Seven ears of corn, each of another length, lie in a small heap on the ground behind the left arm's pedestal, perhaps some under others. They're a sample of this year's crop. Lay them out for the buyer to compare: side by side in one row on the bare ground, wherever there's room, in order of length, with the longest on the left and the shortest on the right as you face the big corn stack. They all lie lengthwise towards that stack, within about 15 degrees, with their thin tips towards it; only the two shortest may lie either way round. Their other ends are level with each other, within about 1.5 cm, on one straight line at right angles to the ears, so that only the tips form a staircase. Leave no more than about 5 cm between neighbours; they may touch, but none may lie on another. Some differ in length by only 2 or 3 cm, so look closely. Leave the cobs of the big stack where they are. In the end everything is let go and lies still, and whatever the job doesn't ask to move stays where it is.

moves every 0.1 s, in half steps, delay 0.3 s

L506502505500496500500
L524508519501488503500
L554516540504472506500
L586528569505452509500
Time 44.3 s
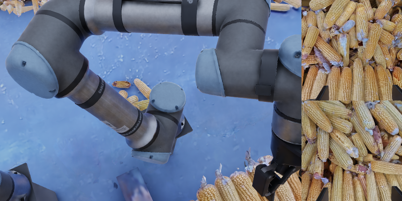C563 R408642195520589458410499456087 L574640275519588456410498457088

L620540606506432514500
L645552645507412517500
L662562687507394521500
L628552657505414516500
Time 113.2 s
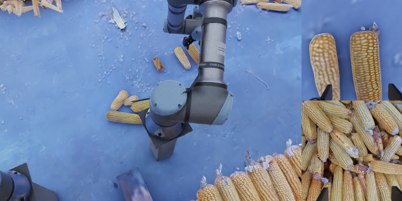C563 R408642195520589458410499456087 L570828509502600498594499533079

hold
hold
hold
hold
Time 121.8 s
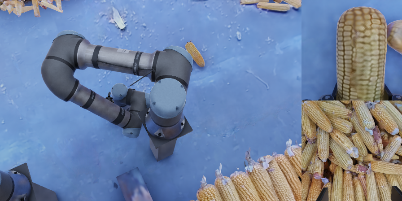C563 R408642195520589458410499456087 L469841400500600500515500599058

L505324498484500483490
L507322499491500491490
L505320498498500499490
L504322500507500508490
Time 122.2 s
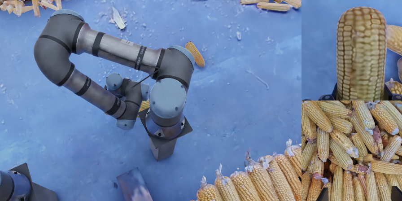C563 R408642195520589458410499456087 L468824400506600495515504599058

L504322500513500513490
L497336528514484516490
L493348555513468515490
L492390552510470512490
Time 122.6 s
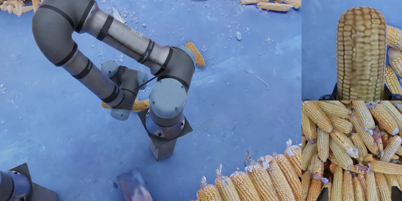C563 R408642195520589458410499456087 L469803400507600493515505599058

L497428543507476508490
L498460526504486504490
L500480513502492501490
L501490507
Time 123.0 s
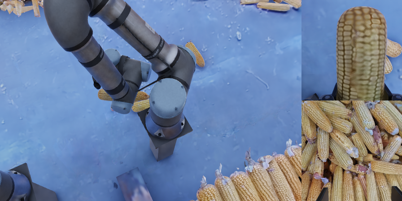C563 R408642195520589458410499456087 L468784405501600499504501600058

L500496504
hold
hold
hold
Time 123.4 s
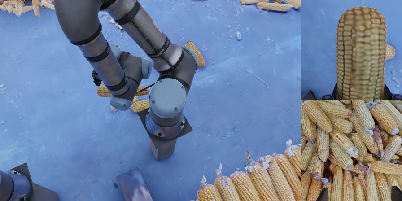C563 R408642195520589458410499456087 L468781406500600500501500600058

hold
hold
hold
hold
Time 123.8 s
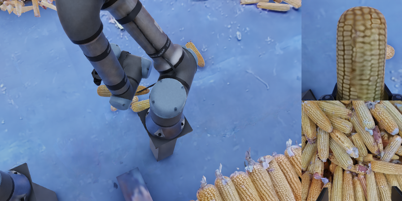C563 R408642195520589458410499456087 L468781407500600500501500600058

L499504502500502500490
L493510514500504500490
L484520537500510500490
L474534565500516500490
L470550597500522500490
L467564631500526500490
L471578668500532500490
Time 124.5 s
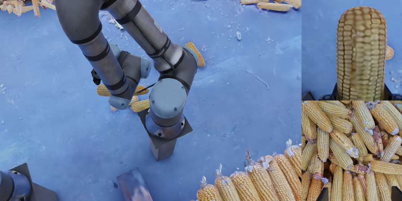C563 R408642195520589458410499456087 L467782408500600500503500600058

L484588704500538500490
L505596739500542500490
L512576693500534500490
L537580714500538500490
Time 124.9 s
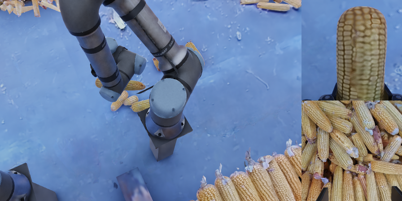C563 R408642195520589458410499456087 L463789423500600500513500599058

L570584738500540500490
L564568692500532500490
L600576723500538500490
L644582742500542500490
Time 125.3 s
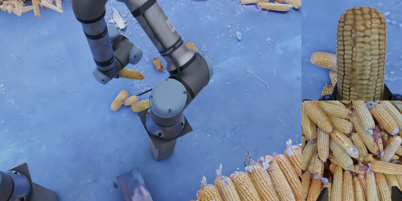C563 R408642195520589458410499456087 L463800448500600500529500596058

L625566698500534500490
L672572716500540500490
L637552657500528500490
L687560677500534500490
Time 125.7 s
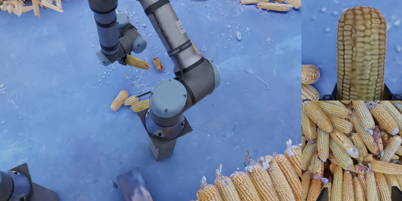C563 R408642195520589458410499456087 L476810479500600500546500589058

L649544632500526500490
L706554653500532500490
L665540613500526500490
L724548628498532499490
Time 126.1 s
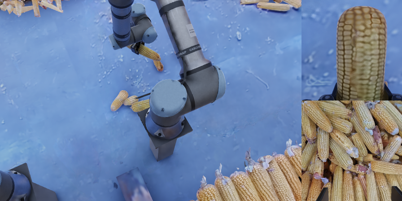C563 R408642195520589458410499456087 L495818500500600501558499582058

L677536594498524499490
L737544603498532499490
L686534574500524500490
L744540576500530500490
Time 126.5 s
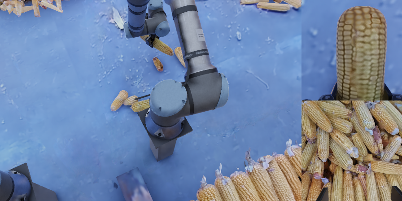C563 R408642195520589458410499456087 L514823513500600500566500575058

L789544565500534500490
L742534548500528500490
L775536535500530500490
L702524519500522500490
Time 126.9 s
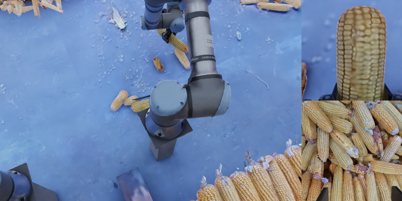C563 R408642195520589458410499456087 L539828524500600500574500567058

L728526508500524500490
L741526494500526500490
L755526481500528500490
L701520481500522500490
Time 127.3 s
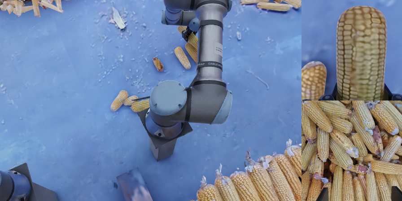C563 R408642195520589458410499456087 L570832529500600500582500557058

L683518472500520500490
L652514472500516500490
L619510476500512500490
L582506483500508500490
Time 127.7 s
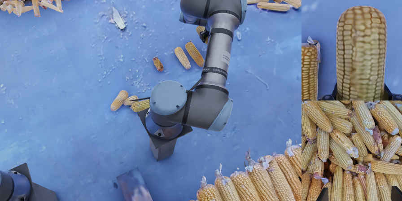C563 R408642195520589458410499456087 L600835528500600500588499547058

L550502489
L526500493
L513498495
L505498498
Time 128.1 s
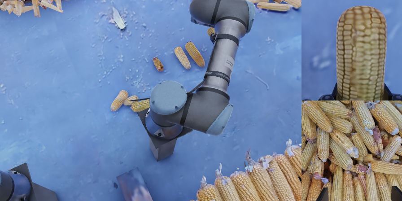C563 R408642195520589458410499456087 L612837525501600500590499543058

hold
hold
L495500502
L495500502
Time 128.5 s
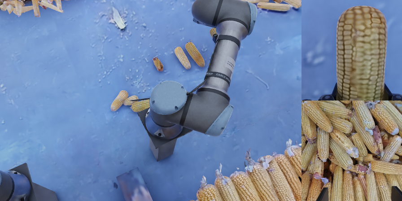C563 R408642195520589458410499456087 L615837525501600500591499542058

L496500503
L496500503
hold
hold
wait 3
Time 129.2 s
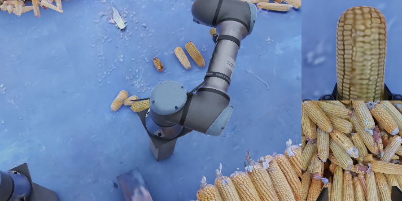C563 R408642195520589458410499456087 L614837525500600500590499543058

L501510498
L502522496
L502532496
L502540496
L501544498
L503546499
L503544499
L503540499
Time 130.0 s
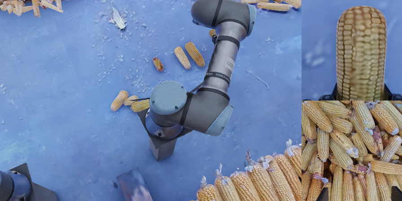C563 R408642195520589458410499456087 L614840525501600500590499543058

L503530499
L501522498
L501516498500500500514
L501512498500500500514
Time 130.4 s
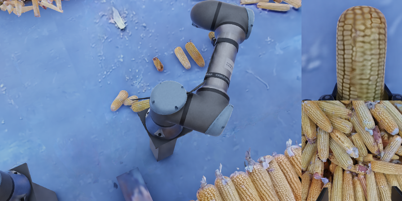C563 R408642195520589458410499456087 L614845525501600500590499543058

L503488499500500500514
L503464499500500500514
L503424499500500500514
L503386499
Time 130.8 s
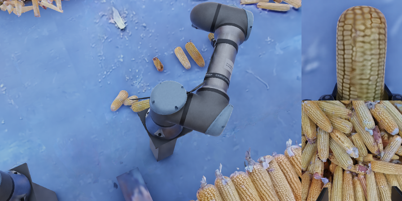C563 R408642195520589458410499456087 L614847525501600500590499543058

L501360498
L502344496
L502336496
L502334496
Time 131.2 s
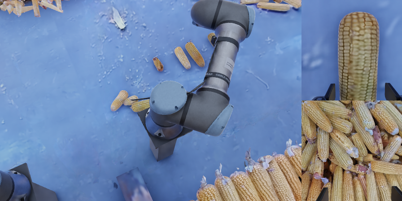C563 R408642195520589458410499456087 L614840525501600500590499543072

L502332496
L502332496
L502330496
L502330496
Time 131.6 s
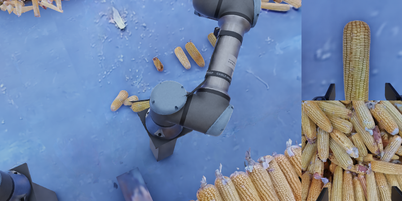C563 R408642195520589458410499456087 L614821525501600500590499543072

L475340492499488502500
L448352488499474502500
L448392488499474502500
L455428491500480500500
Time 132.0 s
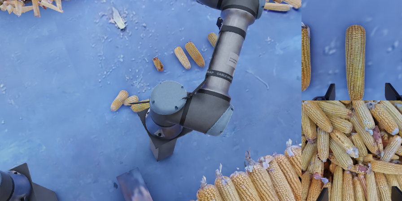C563 R408642195520589458410499456087 L614801525501600500590499543072

L472460493500488500500
L487480496500494500500
L494490499
L498494499
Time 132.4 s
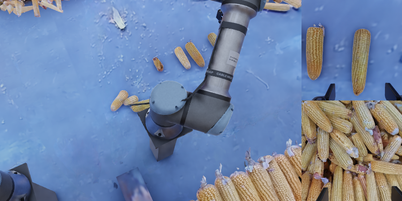C563 R408642195520589458410499456087 L609787524500600500586500551072

L498496499
hold
hold
hold
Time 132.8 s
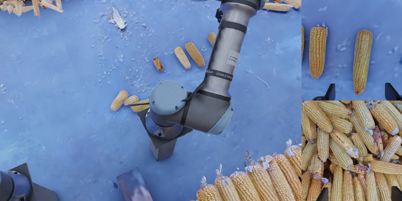C563 R408642195520589458410499456087 L608785524500600500585500553072

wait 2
L491508500500498500500
L463526502500494500500
L418554500498486499500
L365590494497476501500
L310624478497464501500
L261652456497454501500
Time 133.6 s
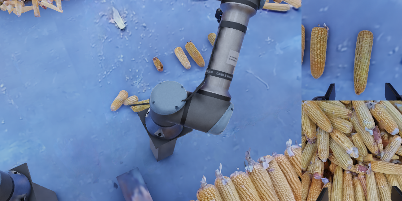C563 R408642195520589458410499456087 L607785524500600500585500553072

L302624458497462501500
L272636432497456501500
L334598443499466502500
L298614412499458502500
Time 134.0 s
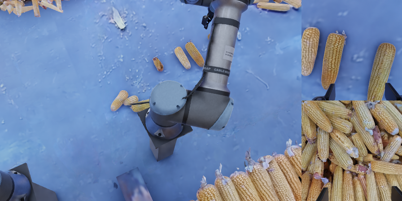C563 R408642195520589458410499456087 L586798522500600500577500564072

L268624374496448503500
L307602389497456501500
L284608349496448503500
L345576381497462501500
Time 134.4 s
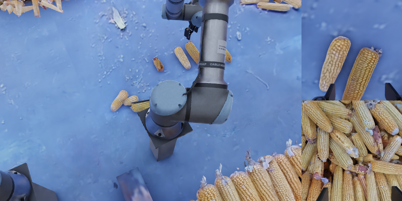C563 R408642195520589458410499456087 L562811515500600499566501576072

L327580339497452501500
L318574299497444501500
L355558328497452501500
L354548294497444501500
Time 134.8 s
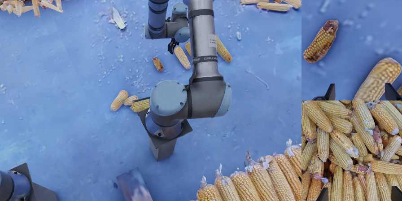C563 R408642195520589458410499456087 L538824500499600498549502587072

L368532274497440501500
L401520315497452501500
L410506297497448501500
L426488292496444500500
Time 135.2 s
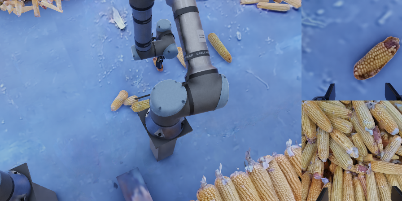C563 R408642195520589458410499456087 L518831478500600497530503595072

L440472283496442500500
L454458286496440500500
L471448305496444500500
L484444334497450501500
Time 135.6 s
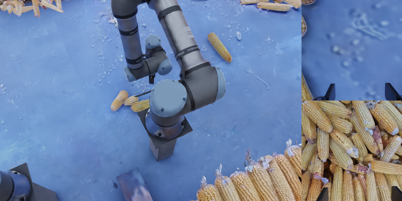C563 R408642195520589458410499456087 L506833454500600496508504600072

L493448369497460501500
L499458408497470501500
L500472442497480501500
L501484467498488499500
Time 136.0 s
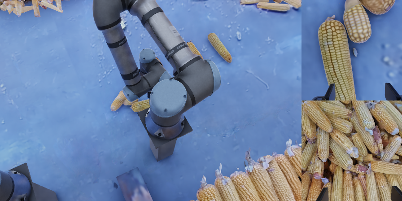C563 R408642195520589458410499456087 L501826428501600494482506598072

L502492483500494500500
L501496489
L501498494
L502500496
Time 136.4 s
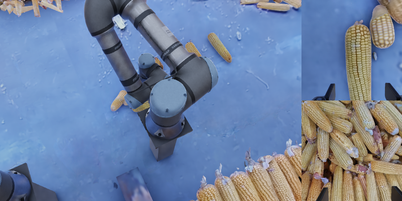C563 R408642195520589458410499456087 L501823422502600494475507597072

hold
hold
hold
hold
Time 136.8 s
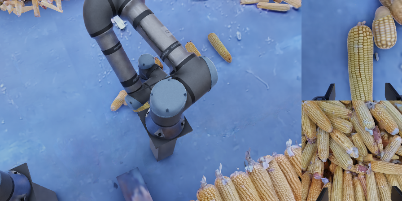C563 R408642195520589458410499456087 L501823421502600494474506596072

hold
L501512503
L501524503504498502500
L500534504506498501500
L499542506510498503500
L499544506510498503500
L499546506510498503500
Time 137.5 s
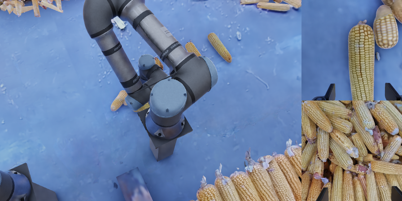C563 R408642195520589458410499456087 L502824420502600494474506596072

L500546504507498504500
L498548504505498503500
L499548502
L497548501
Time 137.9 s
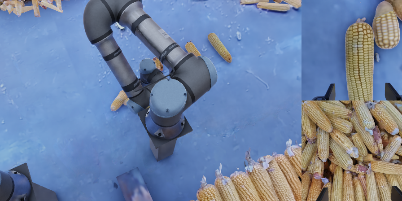C563 R408642195520589458410499456087 L502829421501600498473502596072

L497548501
L497548501
L496548503
L498548504
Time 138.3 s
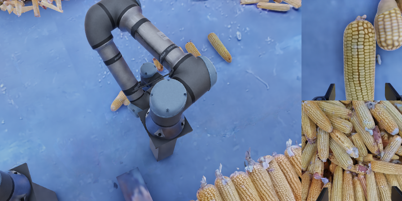C563 R408642195520589458410499456087 L502835421500600499472501596072

L498548504
L499548502
L499544502
L499540502
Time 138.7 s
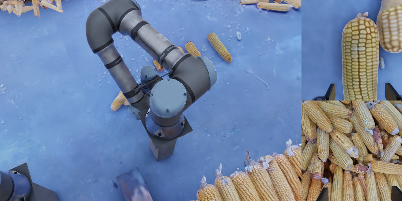C563 R408642195520589458410499456087 L502841421500600500472500596072

L499532502
L499526502
L499518502
L499510502
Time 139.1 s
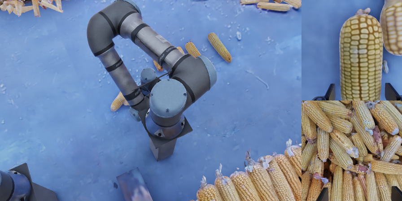C563 R408642195520589458410499456087 L502846421500600500472500596072

L499504502502500501460
L499498502502500501460
L499496502502500501460
L499492502
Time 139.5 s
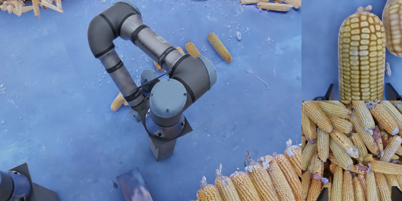C563 R408642195520589458410499456087 L502848421500600500472500596072

L500478500500500500460
L501462498500500500460
L498416499500500500460
L497376501500500500460
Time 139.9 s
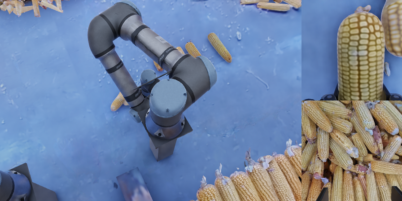C563 R408642195520589458410499456087 L502848421500600500472500596054

L497344501490500497490
L498322499480500495490
L499358497480498495490
L502352496484500497490
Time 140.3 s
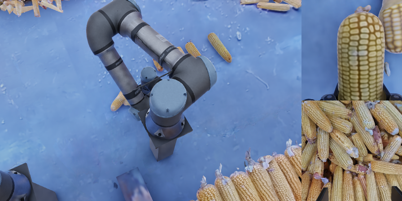C563 R408642195520589458410499456087 L502838421500600500472500596054

L502348496487500498490
L504364511498508499490
L506382525508516502490
L506404537514524503490
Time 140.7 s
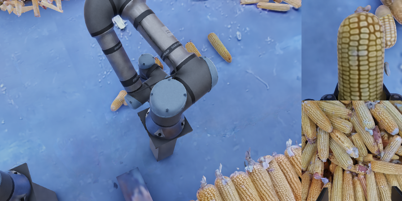C563 R408642195520589458410499456087 L501821422502600493472507596054

L508418546519528503490
L508442538516524503490
L505460527512516504490
L503476517508510502490
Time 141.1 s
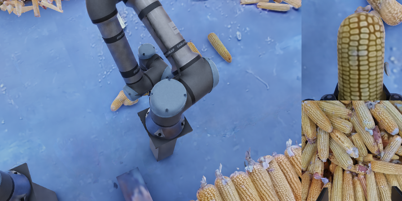C563 R408642195520589458410499456087 L502807424501600494477506597054

L501488507
L500492504
L499496502
hold
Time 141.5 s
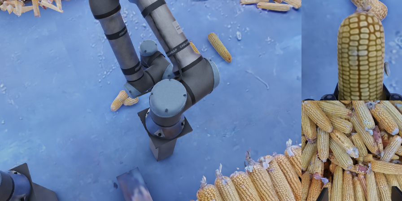C563 R408642195520589458410499456087 L503801428500600500485500599054

hold
hold
hold
hold
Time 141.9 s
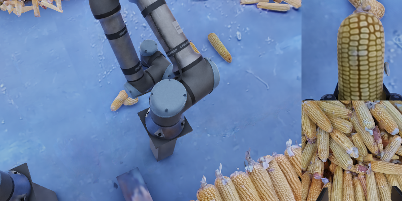C563 R408642195520589458410499456087 L503801428500600501486499599054

L502504505
L502516519498506499490
L506532543498516499490
L508552575500528500490
L516572608500540500490
L529588639500550500490
L547600671500558500490
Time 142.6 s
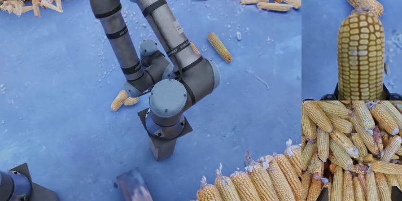C563 R408642195520589458410499456087 L503803431500600501489499599054

L572604698500566500490
L599604720499574502490
L588578675499558502490
L613572683499562502490
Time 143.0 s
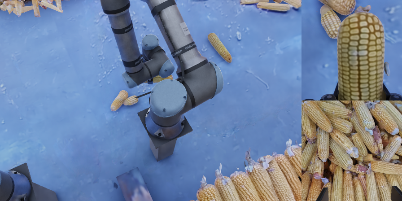C563 R408642195520589458410499456087 L505812445500600501507499600054

L642566691500566500490
L680562705500574500490
L654546663498560499490
L683538662498562499490
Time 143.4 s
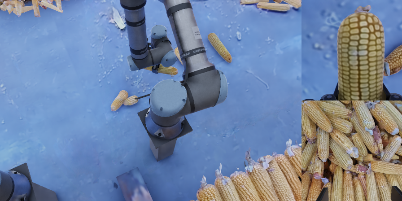C563 R408642195520589458410499456087 L516822469500600501533499594054

L709528654498564499490
L672520618500550500490
L699514616500556500490
L715506606500556500490
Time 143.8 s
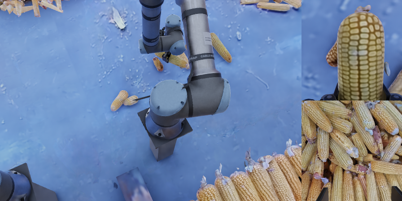C563 R408642195520589458410499456087 L538829493500600500560500580054

L735500598500558500490
L689498573500546500490
L685492558500544500490
L671490542500540500490
